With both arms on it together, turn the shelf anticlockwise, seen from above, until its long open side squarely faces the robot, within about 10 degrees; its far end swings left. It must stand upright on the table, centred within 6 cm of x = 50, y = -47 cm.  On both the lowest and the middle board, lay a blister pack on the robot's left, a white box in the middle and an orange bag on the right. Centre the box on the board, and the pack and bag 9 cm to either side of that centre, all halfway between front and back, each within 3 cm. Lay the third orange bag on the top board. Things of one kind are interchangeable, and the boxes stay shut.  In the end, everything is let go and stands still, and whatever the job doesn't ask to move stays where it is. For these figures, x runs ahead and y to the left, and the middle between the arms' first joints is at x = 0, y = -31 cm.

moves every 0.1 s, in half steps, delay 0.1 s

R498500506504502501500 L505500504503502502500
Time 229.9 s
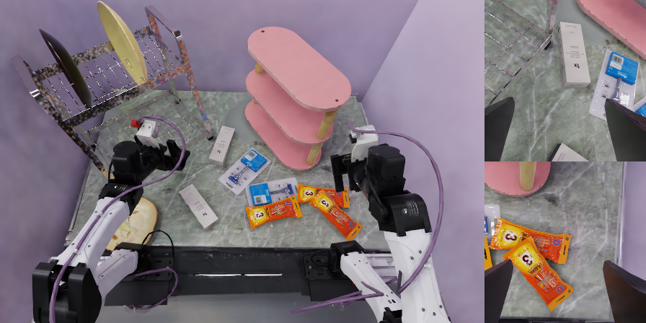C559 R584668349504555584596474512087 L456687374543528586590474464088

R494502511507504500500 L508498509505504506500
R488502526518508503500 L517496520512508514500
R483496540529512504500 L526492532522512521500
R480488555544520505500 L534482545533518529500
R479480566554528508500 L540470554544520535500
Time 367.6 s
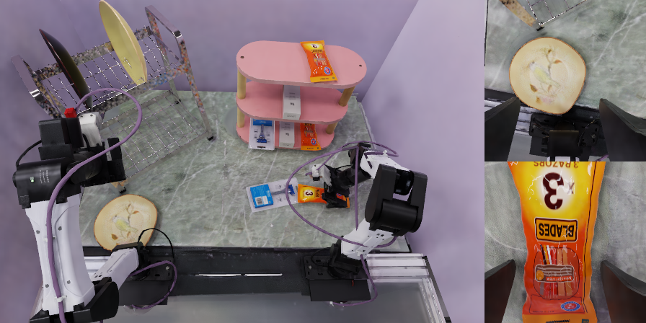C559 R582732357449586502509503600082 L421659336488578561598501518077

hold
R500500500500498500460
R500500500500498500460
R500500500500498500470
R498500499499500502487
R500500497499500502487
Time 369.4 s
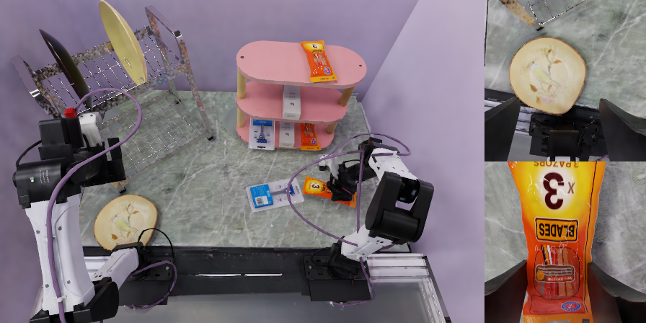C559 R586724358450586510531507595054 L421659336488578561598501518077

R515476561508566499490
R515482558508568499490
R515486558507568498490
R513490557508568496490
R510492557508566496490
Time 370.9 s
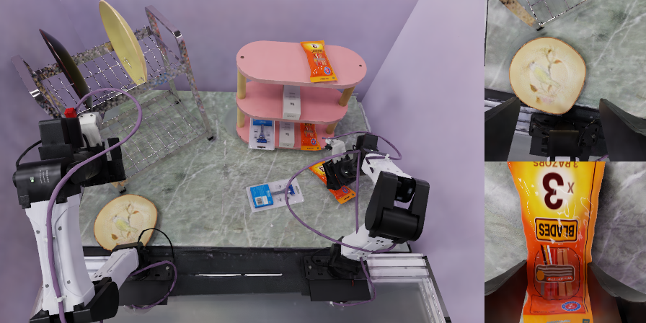C559 R591730370472588537585505553054 L421659336488578561598501518077

R499506522510504500490
R499502524511504498490
R497500520508504499490
R498500516507504500490
R497498515506504499490
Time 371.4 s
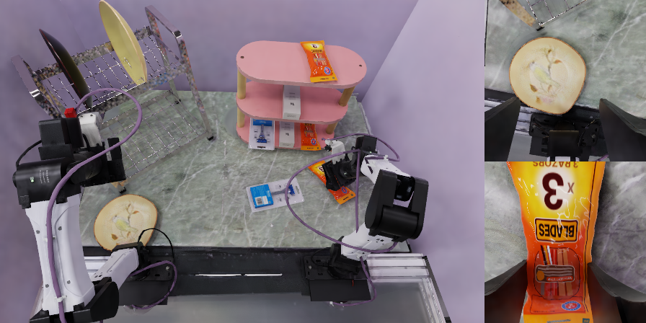C559 R591732371472588539585504553054 L421659336488578561598501518077

R498498513506504499490
R497498515506504499490
R498498513506502499490
R500498510
R500498507
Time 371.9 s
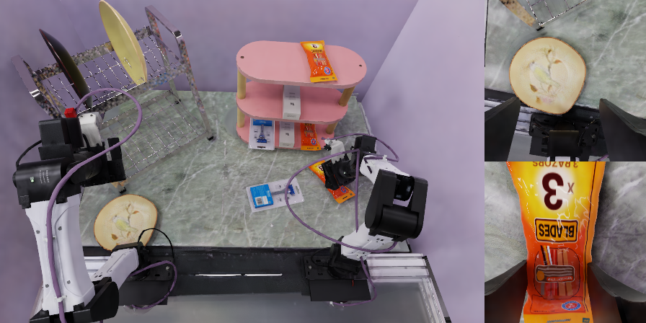C559 R591732372472587540586503552054 L421659336488578561598501518077

R501496506
hold
hold
hold
R500498500500500500533
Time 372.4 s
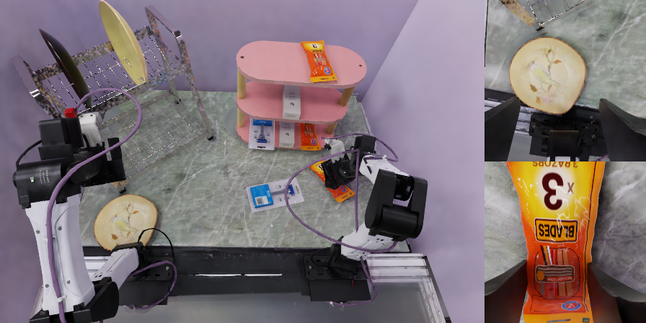C559 R591732373473587541586503551054 L421659336488578561598501518077

R500498500500500500533
R500498500500500500528
hold
hold
hold
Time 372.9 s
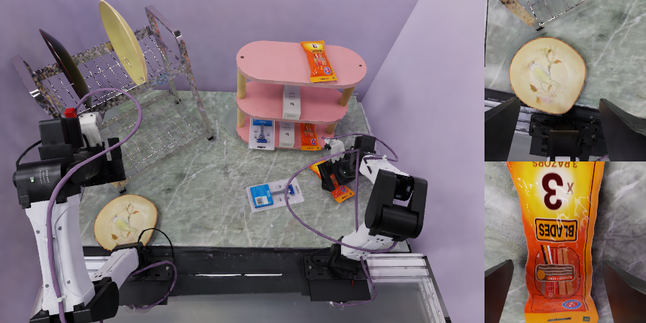C559 R591732373473587541586503551086 L421659336488578561598501518077

hold
R501494498502500501500
R501490498505500504500
R505484494514500508500
R508480489522500514500
R510478483536500522500
R515476483547498527500
R511474488556494529500
R509468494560490529500
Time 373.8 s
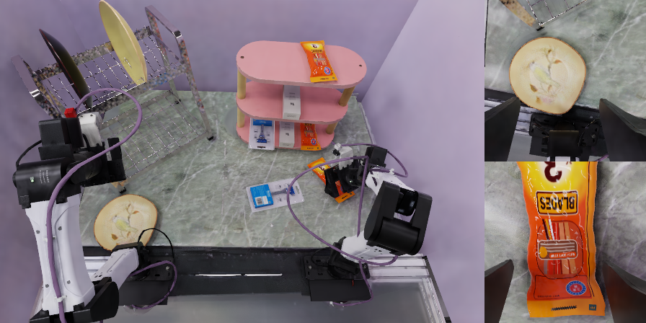C559 R593731367467578553588505547086 L421659336488578561598501518077

R506458499563488529500
R506452499566488529500
R502450497566488529500
R502452494567488527500
R499464494561486522500
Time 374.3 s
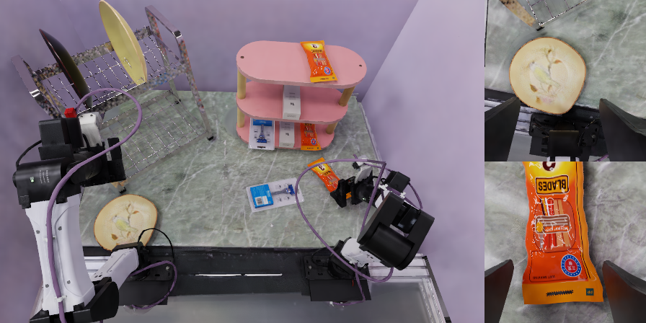C559 R597727363457552574589507546086 L421659336488578561598501518077

R496480495556486519500
R493498500542486514500
R492504501531488508500
R495502504524490501500
R499500504521492498500
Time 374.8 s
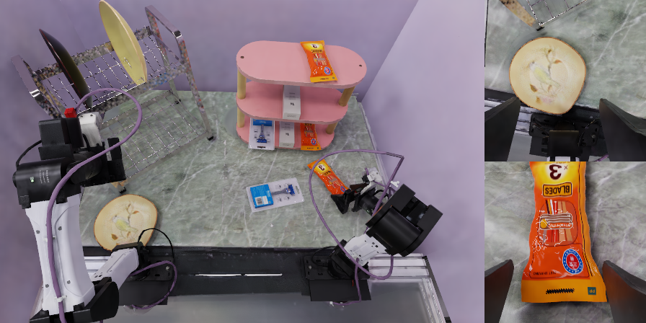C559 R598728362451531582587507550086 L421659336488578561598501518077

R500504500516496499500
R497508498512496501500
R495508496512496501500
R497506498510496503500
R497502498509498502500
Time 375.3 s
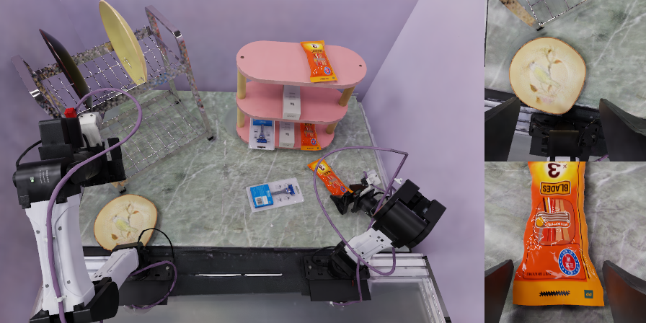C559 R598731363450528582586504551086 L421659336488578561598501518077

R497498498509498502500
R495496496509498502500
R495496496506498502500
R494496495505498504500
R492496494504498505500
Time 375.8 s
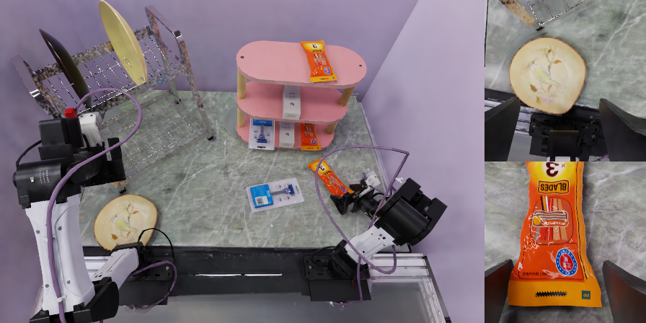C559 R598731363450527583586501551086 L421659336488578561598501518077

R494496495504498505500
R495496496
R497498498
hold
hold
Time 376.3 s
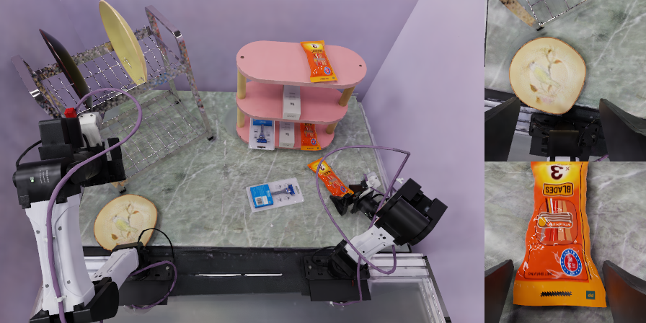C559 R597730362449524583585503552086 L421659336488578561598501518077

hold
hold
hold
R503502500500500500468
R501502498500500500468
R500500500500500500477
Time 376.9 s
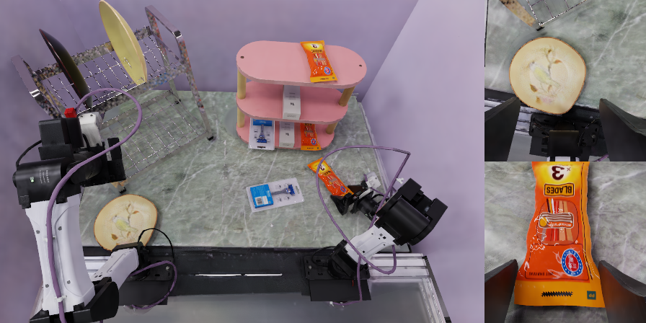C559 R597730362449524583585503552075 L421659336488578561598501518077

R500500500498500499482
R500500500498500499483
R500500500498500499483
R502494501
R502488501
R503472500
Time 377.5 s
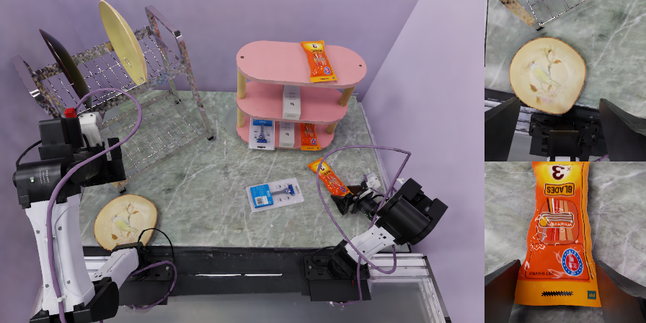C559 R597730362449523582585503552072 L421659336488578561598501518077

R504456501498502499490
R503440500500506497490
R503430500498510496490
R498428496495516496490
R491432488490522500490
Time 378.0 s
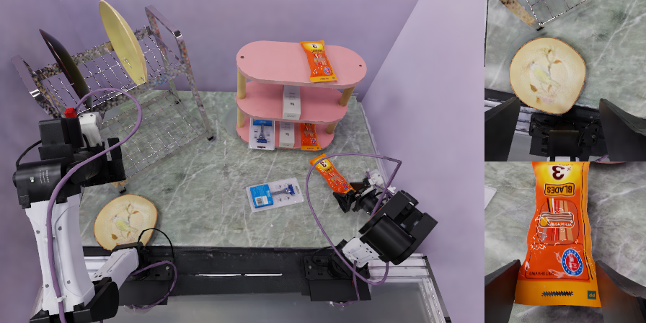C559 R597721361451523584586498551071 L421659336488578561598501518077

R482434487486526505490
R472440487484526511490
R466442490485530514490
R466442492487534515490
R465436494489538514490
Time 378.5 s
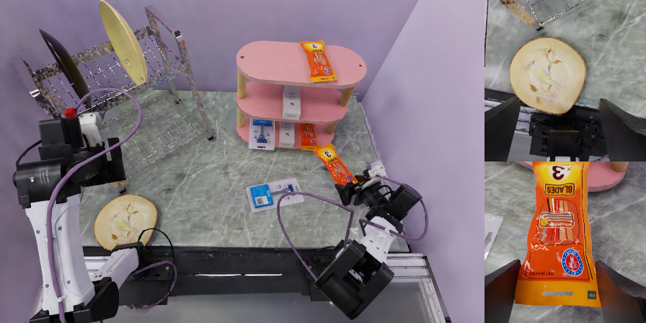C559 R593704360462524589591492541071 L421659336488578561598501518077

R468432496492540514490
R474430498498544513490
R482424501503546512490
R489420504510546510490
R498418506513546509490
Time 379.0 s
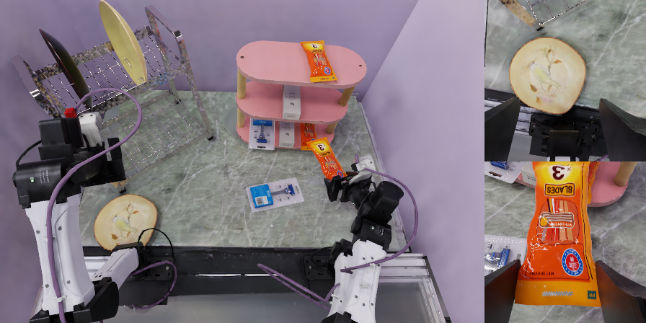C559 R580693358471523593595494531071 L421659336488578561598501518077

R506416509516546509490
R510412510520546510490
R512408511524546508490
R513402512528544509490
R514394515530546510490
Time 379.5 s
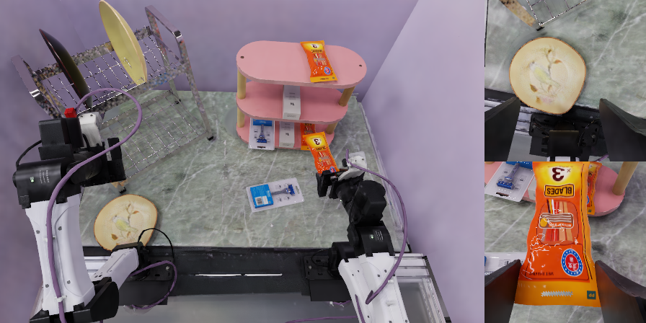C559 R573685357481520596598495520071 L421659336488578561598501518077

R513390519533546512490
R511388523534546515490
R512390524535544516490
R519396521531542518490
R521402518530536520490
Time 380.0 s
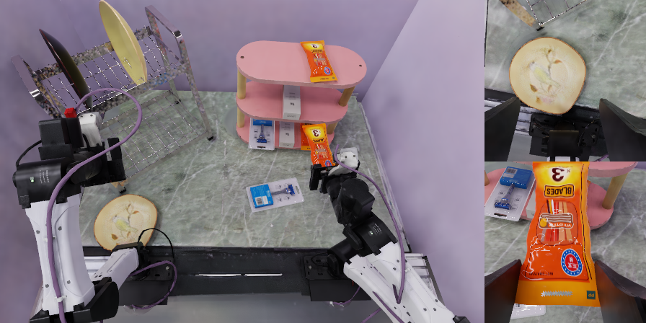C559 R568677359492514599599491509070 L421659336488578561598501518077

R523414512527530520490
R521426508526522519490
R515436506521518518490
R512440504520514517490
R509442504520512517490
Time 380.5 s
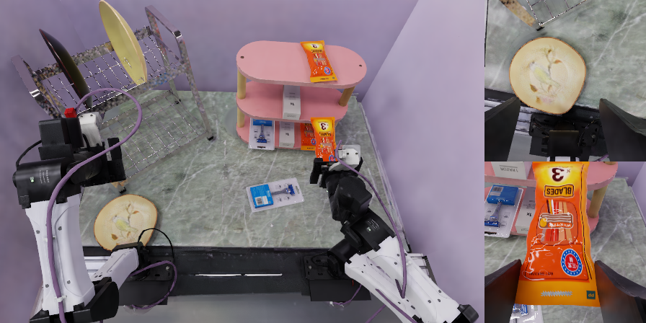C559 R570673360502509600600492499070 L421659336488578561598501518077

R506444505520510517490
R506448505518508516490
R505462504512506511490
R502480501507502508490
R499496502
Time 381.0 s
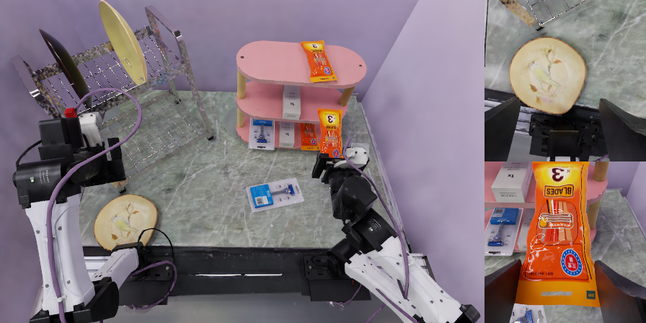C559 R571666360506501600600499494070 L421659336488578561598501518077

R497506500
R497510500
R497510500
R497510500
R497510500
R497510500
R498510499
R498510499
R500510500
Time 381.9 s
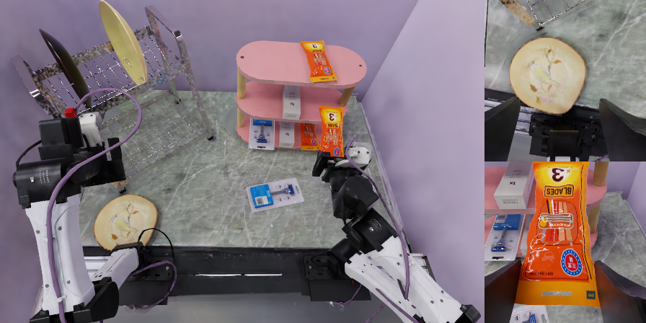C559 R571665360506500600600501494070 L421659336488578561598501518077

R500510500
R500510500
R503508500
R503508500
R503506500
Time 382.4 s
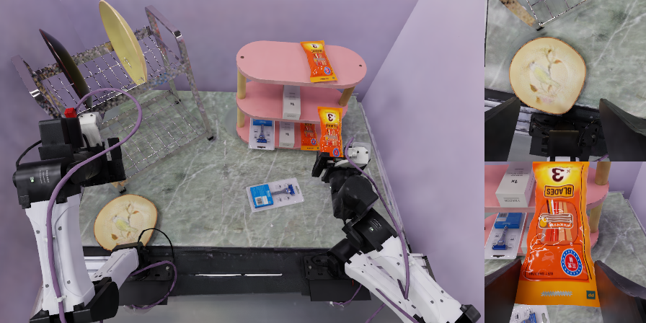C559 R571665360505501600600500495070 L421659336488578561598501518077

R502504501
hold
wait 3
R501500508
R500500517500502500490
R499502542
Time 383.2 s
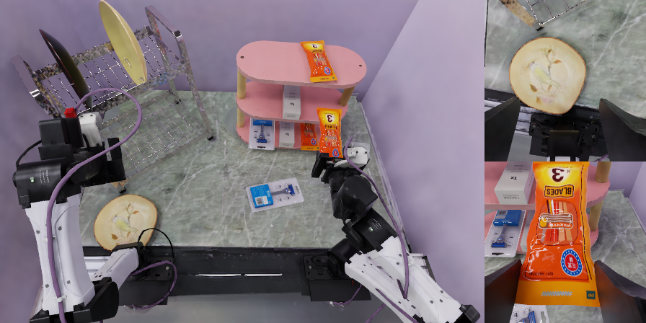C559 R571666361505502600600500495070 L421659336488578561598501518077

R495502561499502502490
R495496581
R491486590505498504490
R488466571511494506490
R487442572518494509490
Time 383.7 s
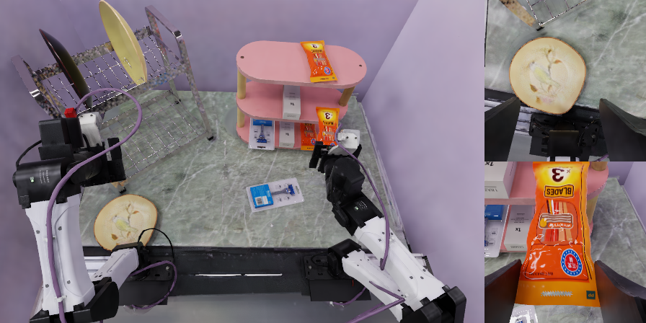C559 R573675373511512599599495490070 L421659336488578561598501518077

R487422578523492509490
R492412568526494512490
R495416578524496508490
R493424580521494505490
R493422570521496505490
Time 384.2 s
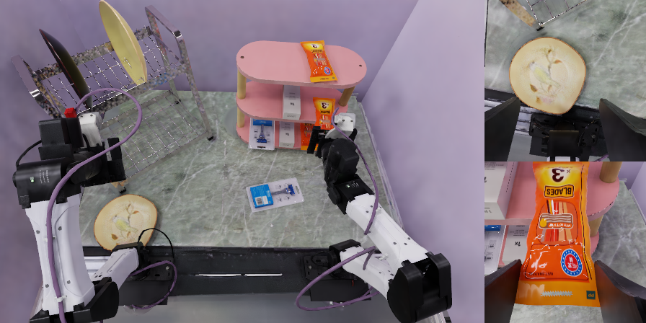C559 R572675386509513599600496491070 L421659336488578561598501518077

R497430578522496504490
R498438580522496504490
R498442570522496504490
R500450574520496503490
R498452573520494503490
